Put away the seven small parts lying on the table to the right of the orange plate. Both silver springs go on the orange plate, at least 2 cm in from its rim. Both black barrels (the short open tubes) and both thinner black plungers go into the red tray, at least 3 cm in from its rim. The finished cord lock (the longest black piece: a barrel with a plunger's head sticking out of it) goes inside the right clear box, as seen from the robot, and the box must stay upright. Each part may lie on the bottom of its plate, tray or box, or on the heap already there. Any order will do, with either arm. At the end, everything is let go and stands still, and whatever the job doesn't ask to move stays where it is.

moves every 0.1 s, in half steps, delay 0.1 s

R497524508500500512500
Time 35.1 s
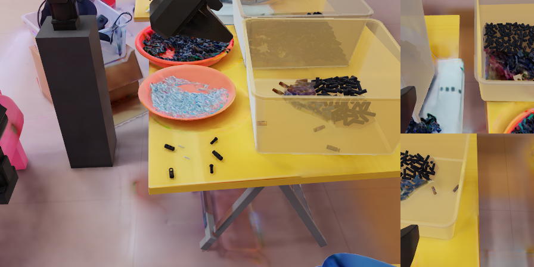C540 R503561371576565508510501400087 L491556523579561508508502400087

R496546519497500527500
R492568529496502549500
R490578532494504563500
R490580532495504571500
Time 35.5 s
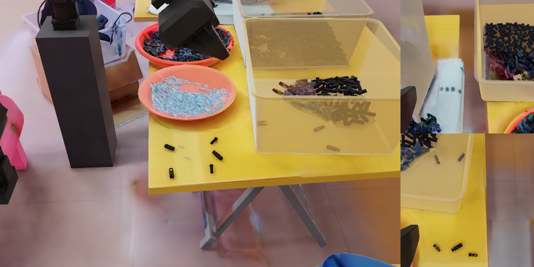C540 R501571376558581506509501400087 L491556523579561508508502400086

R490578532495502573500
R490574530495502567500
R490572530494502561500
R493558523495502543500
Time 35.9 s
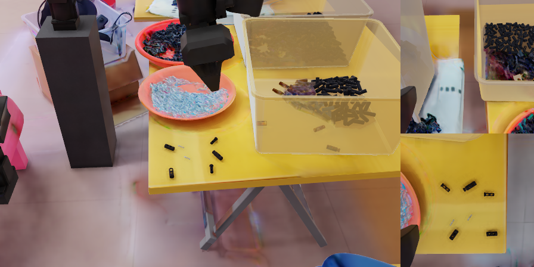C540 R499588382508600501507500400087 L491556523579561508508502400086

R494544519497502527500
R499520510499502510500
R501504504
hold
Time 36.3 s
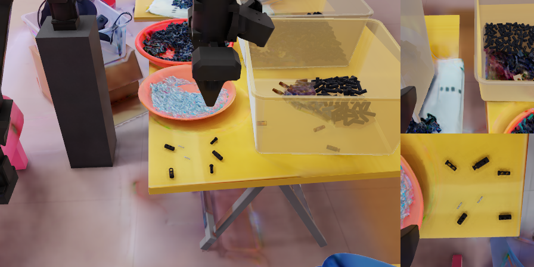C540 R498594385496600500506500400087 L491556523579561508508502400086

hold
hold
R487518490500500500477
R475540479500500500477
R462564469500512500460
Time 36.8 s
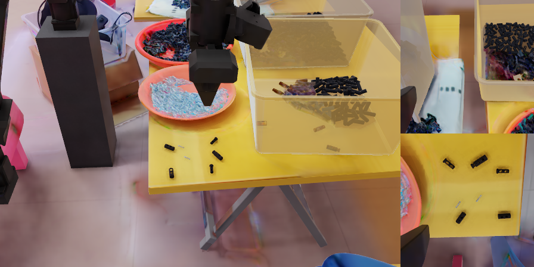C540 R496596384496600500506500400064 L491556523579561508508502400086

R459574465502524498468
R468560472502550498468
R478540483500568500490
R487528490500578498510
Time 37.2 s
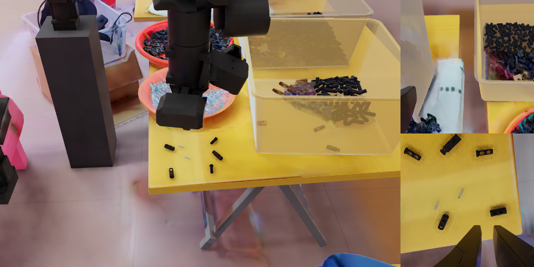C540 R490608378497600500482500402015 L491556523579561508508502400086

R489528489500578498500
R491526489502578498500
R489524491502578498500
R489526491502578498500
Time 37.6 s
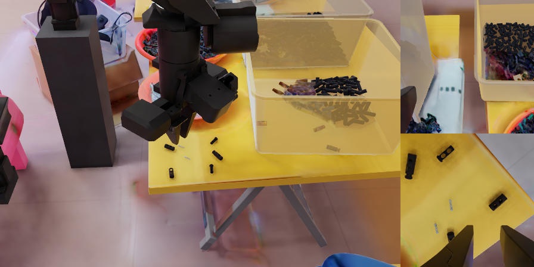C540 R487614375498600500429499430017 L491556523579561508508502400086

R491528491502578498500
R491530491502572500500
R491530491502568500500
R491530493502546500500
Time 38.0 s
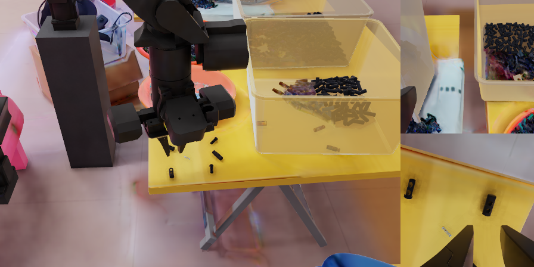C540 R485619374499600500405499468017 L491556523579561508508502400086

R491530493502528500500
R496516497500512500500
R498506500
hold
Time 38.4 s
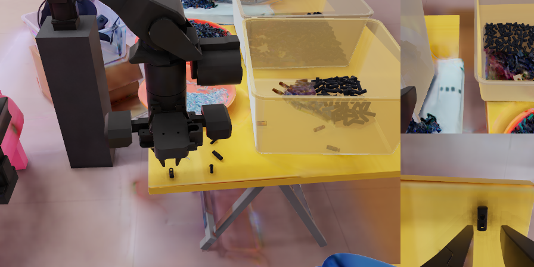C540 R484623373499600501401499487017 L491556523579561508508502400086

hold
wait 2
R504512498
R506524499
R502526500
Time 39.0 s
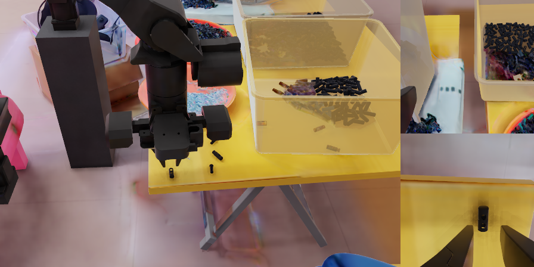C540 R485625373499600501401499486017 L491556523579561508508502400086

R502522500
R498518500
R498514500
R498508500500500500495
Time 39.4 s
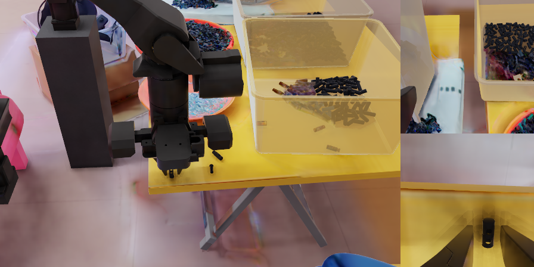C540 R485629373499600501401499486017 L491556523579561508508502400086

R500506500500500500495
R500502500500500500493
R500502500500500500495
R498502500500500500495
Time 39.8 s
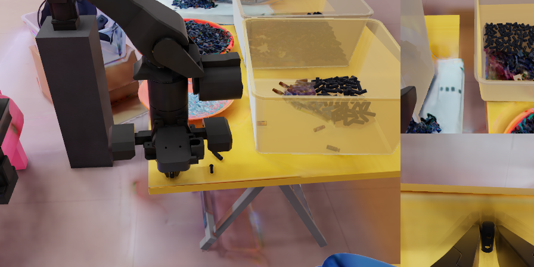C540 R485630373499600501401500486008 L491556523579561508508502400086

R498500500500500500495
R498492500
R500482500
R502468502500500500506
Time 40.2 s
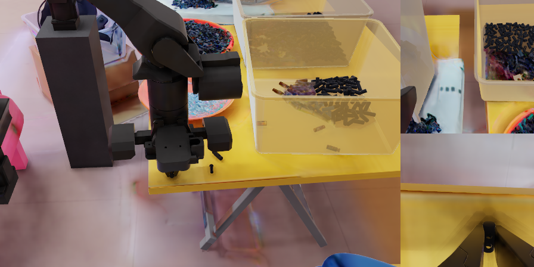C540 R485629373500600501401500486005 L491556523579561508508502400086

R502462502
R502468500
R502478500
R500490500
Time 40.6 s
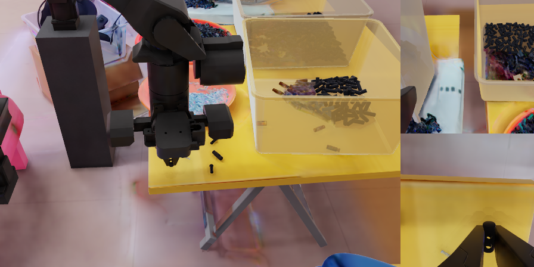C540 R485623373499600501401499486005 L491556523579561508508502400086

hold
hold
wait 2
R499480522
R497462543
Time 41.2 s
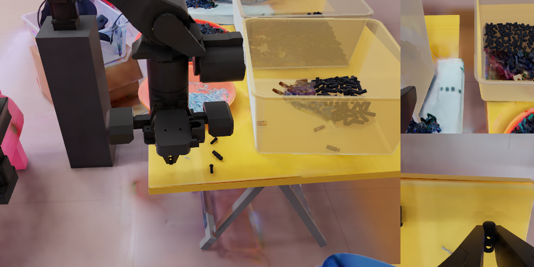C540 R485621373499600501401499486005 L491556523579561508508502400086

R495462585502504498500
R491476614504506499500
R491488632506506497500
R489494631504506499500
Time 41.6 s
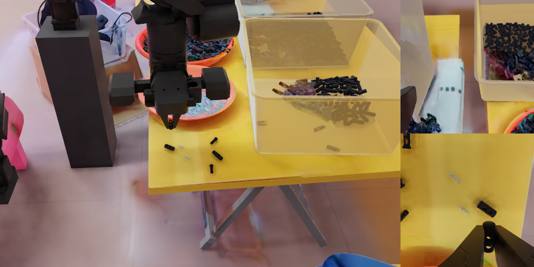C540 R484615391500600501401500488005 L491556523579561508508502400086

R487498631504508499500
R489496631506508497500
R489496631506508497500
R489496633506508497500
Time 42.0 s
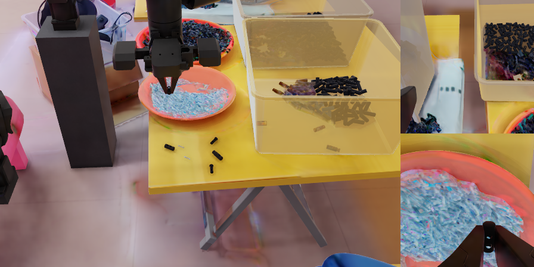C540 R481615420502600503400502494005 L491556523579561508508502400086

R489496633506508499500
R489498631506508499500
R489500631506506499500
R489504631504506499500
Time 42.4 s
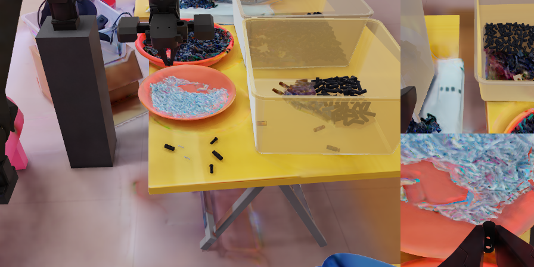C540 R479615446503600506400503499005 L491556523579561508508502400086

R489518620504504499500
R490532608502504500500
R496540575
R496538547
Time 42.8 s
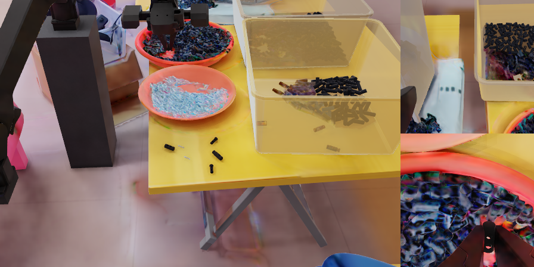C540 R478620466503600508400503501005 L491556523579561508508502400086

R498524516500500500514
R501506506500500498514
R500500500500500500510
hold
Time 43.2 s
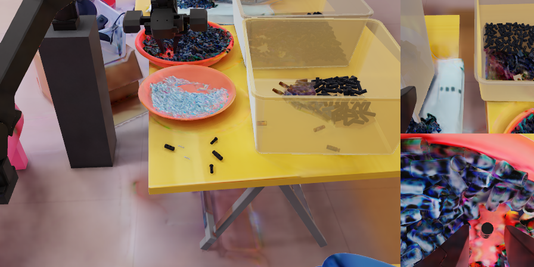C540 R477624470504600507400504501020 L491556523579561508508502400086

hold
hold
hold
R501478478
R505456457
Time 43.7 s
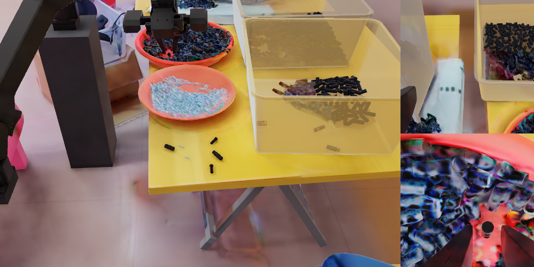C540 R477624469504600507400504501018 L491556523579561508508502400086

R503456415502502500500
R497468383504504499500
R493486366506506499500
R489496366508504501500
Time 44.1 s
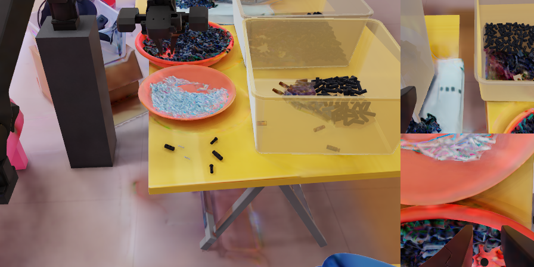C540 R477616451504600509400504503018 L491556523579561508508502400086

R487504367508504501500
R487504367508506501500
R487504367510506501500
R487504367510506501500
